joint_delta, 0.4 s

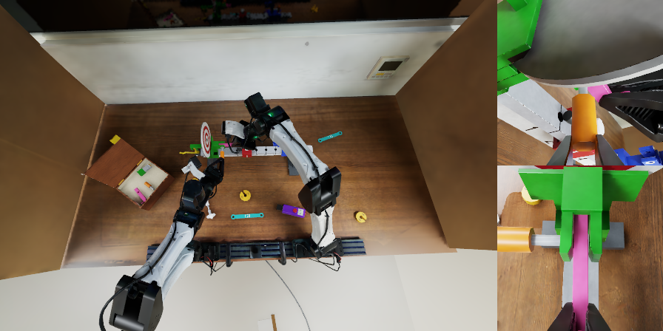R joints 28 123 120 -65 -35 -53, 391 72 213, 0 65 -76, 100 0 1, 8. L joints -18 57 19 28 6 -63, 321 125 209, 90 -40 -20, 0 -45 89, 13. Camera 40 22 909, 35 0 -94, -3 -100 -1

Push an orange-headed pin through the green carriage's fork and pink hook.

R497505511491502499492 L513553513539509502487
